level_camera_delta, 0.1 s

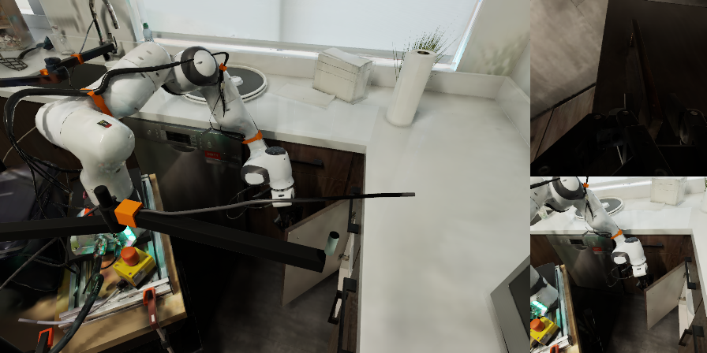R 101 886 707, 19 95 -24, 78 1 62, 34. Camera 615, 0 65 76, 100 0 0

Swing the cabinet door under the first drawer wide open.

R497474504500500500499
